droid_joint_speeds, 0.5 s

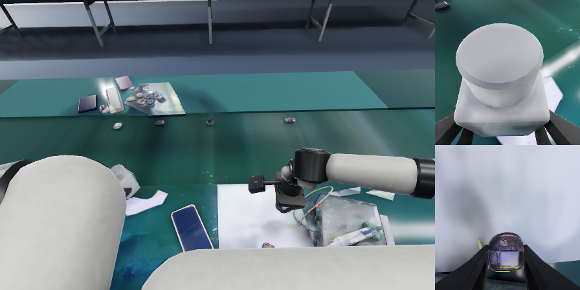R joints -37 48 -71 -121 -10 68 -49, 374 -127 58, -2 1 -100, 99 -13 -2, 33. L joints -3 88 -44 -100 55 -28 -17, 432 352 85, 73 -47 -50, -55 -83 -2, 53. Torso joints 640. Base. Camera 63 58 630, 70 0 -71, -1 -100 -2

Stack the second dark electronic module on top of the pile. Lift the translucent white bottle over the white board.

[-0.07, -0.06, -0.69, -0.38, -0.28, 0.20, 0.19, 1.00, -0.10, -0.18, 0.00, -0.21, -0.51, 0.22, -0.30, 0.85, 0.000, 0.000, 0.000, 0.000]
